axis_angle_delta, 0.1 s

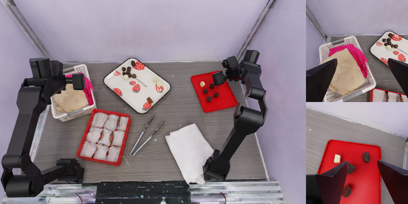R 482 -425 124, 60 19 -78, 36 -93 4, 50. L 354 309 284, 76 2 -65, 0 -100 -3, 86. Camera -115 -48 920, 48 0 -88, -1 -100 0

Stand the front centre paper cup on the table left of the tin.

right position: -0.9 0.3 0.8; rotation: 0.43 0.80 0.42 0.3; gripper: 5.0
left position: 0.0 0.0 0.0; rotation: -0.99 0.06 0.11 0.1; gripper: 8.6
